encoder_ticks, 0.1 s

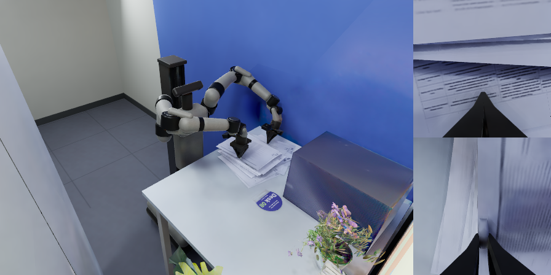R joints -98 25 -77 -102 2 -29 -77, 365 86 70, 0 0 -100, -13 99 0, 8. L joints -66 106 -69 -112 27 -11 -71, 344 353 28, 3 -43 -90, -100 -5 -1, 0. Torso joints 360. Base. Camera 1099 -741 933, -64 52 -56, 63 77 0
932,2333,1170,884,2068,1718,1169,8,1300,3250,1266,778,2354,1920,1244,0,360,0,0,2048

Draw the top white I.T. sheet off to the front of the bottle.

924,2336,1176,887,2080,1713,1161,0,1300,3250,1266,778,2354,1920,1244,0,360,0,0,2048
